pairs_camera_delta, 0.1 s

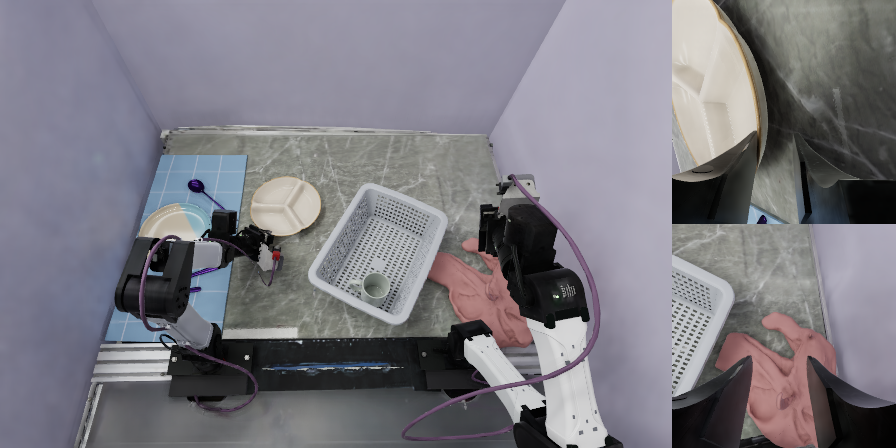R 339 8 760, 20 -50 84, 97 -3 -25, 45. L -196 38 1066, 65 -5 76, -20 95 24, 28. Camera 970, 2 -50 -86

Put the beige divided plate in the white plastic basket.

R: position x=+0 y=+0 z=+0 rotation rx=-0.1 ry=+0.0 rz=+0.0 grip=+1 | L: position x=+0 y=+0 z=+0 rotation rx=+0.0 ry=+0.0 rz=+0.0 grip=+1
